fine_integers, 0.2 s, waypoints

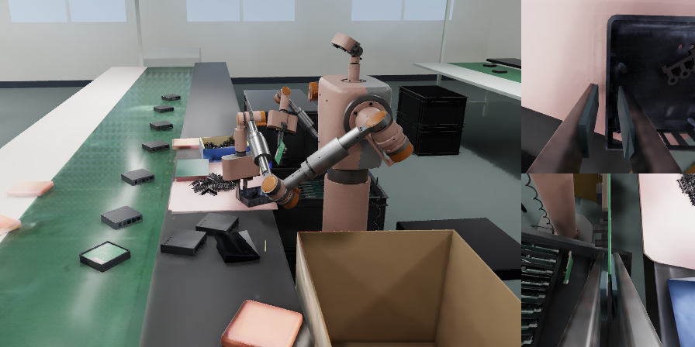R 198 -467 74, 19 64 -74, 96 5 29, 2. L 416 50 35, 0 -1 -100, -92 -39 1, 16. Camera 524 1712 729, -10 -93 -34, -99 11 0
19795,-46747,7408,-17476,-20392,-9447,186,41604,4972,3462,26122,-17340,0,1633

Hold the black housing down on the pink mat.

23038,-43210,11113,-15411,-23086,-11968,0,41365,5165,5324,26126,-17310,-59,2032
